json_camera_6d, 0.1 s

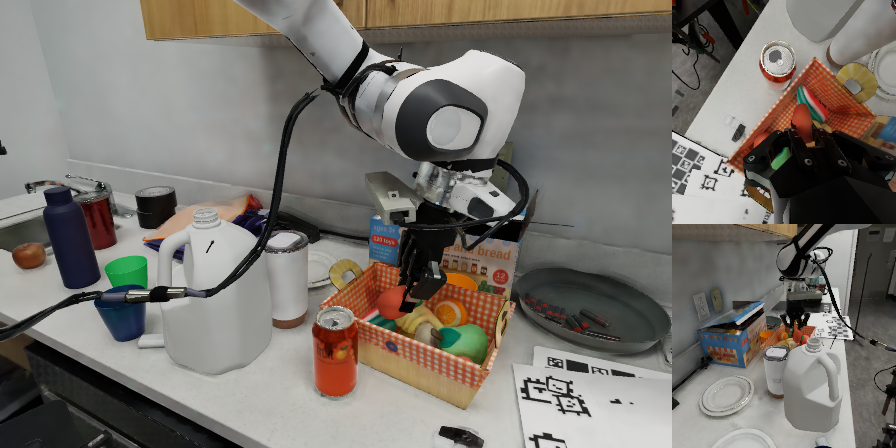R 104 114 596, -24 88 41, -10 -45 89, 26. Camera 448, -1 -93 -38
{"arm": {"position": [0.104, 0.114, 0.596], "rotation": [-0.966, -0.170, -0.194, -0.100, -0.445, 0.890], "gripper": 0.026}}

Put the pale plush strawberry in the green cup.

{"arm": {"position": [0.103, 0.117, 0.591], "rotation": [-0.967, -0.180, -0.179, -0.091, -0.412, 0.907], "gripper": 0.000}}
